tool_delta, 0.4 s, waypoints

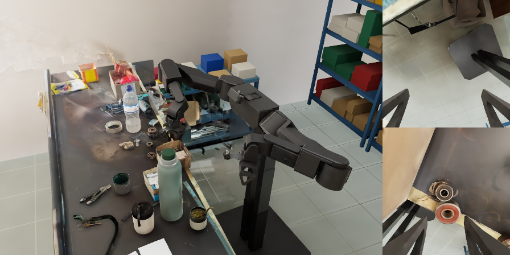R -91 1120 1516, -7 99 -9, -78 0 62, 49. L 223 1030 1152, -13 99 1, 10 0 99, 99. Base. Camera 1156, 0 56 83, 100 0 0

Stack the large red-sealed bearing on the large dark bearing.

R499500516500500500501 B500500500
